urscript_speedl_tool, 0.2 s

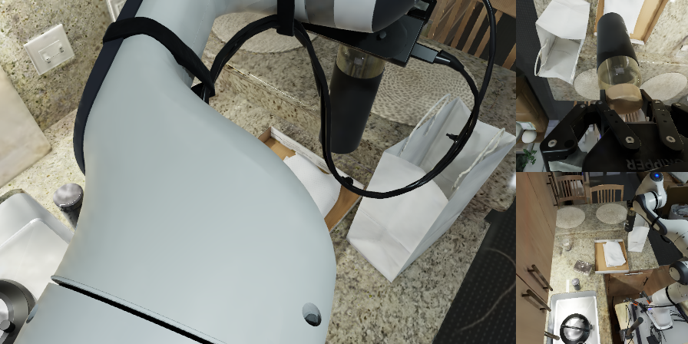R 147 326 479, 22 87 44, -87 -3 50, 50. Camera 804, 0 80 60, 100 0 0

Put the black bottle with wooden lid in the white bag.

speedl(in_tool([-0.129, -0.345, 0.007, 0.44, -0.05, 0.64]), a=5)
rq_move(225)
